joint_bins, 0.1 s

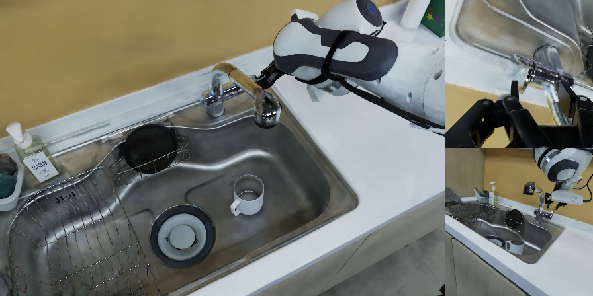R joints -4 32 -1 -91 40 149 -64, 808 -30 133, 52 27 -81, -47 89 0, 48. Camera 239 391 815, 51 -27 -82, -48 -88 0

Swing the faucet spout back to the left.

133 121 123 128 112 114 140 62
